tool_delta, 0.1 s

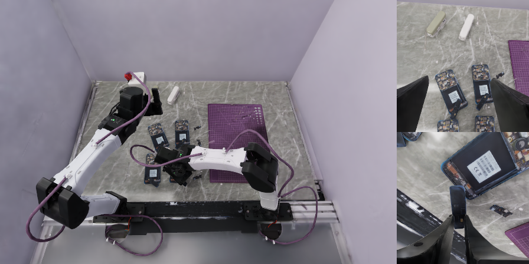R -52 896 305, -21 97 14, 63 2 77, 15. L -180 678 545, 10 41 91, 99 -13 -5, 86. Camera 954, 2 85 52, 100 -3 0

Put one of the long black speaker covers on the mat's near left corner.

R464567471498504499485 L500500500
